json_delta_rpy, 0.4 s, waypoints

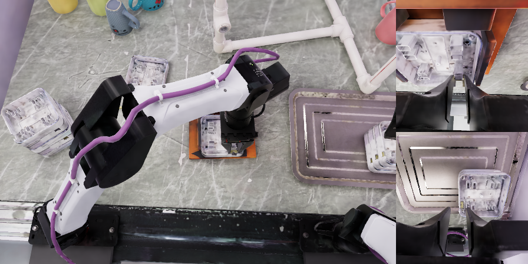R 209 -393 133, 37 -2 -93, -4 -100 1, 30. L 201 -61 35, -4 0 -100, 4 -100 0, 21. Camera -2 7 706, 34 3 -94, 3 -100 -2

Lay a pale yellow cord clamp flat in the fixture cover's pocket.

{"right": {"position": {"x": 0.1, "y": 0.0, "z": -0.2}}, "left": {"position": {"x": 13.7, "y": 3.0, "z": 31.9}, "rotation": {"roll": -0.1, "pitch": -0.4, "yaw": -1.3}}}
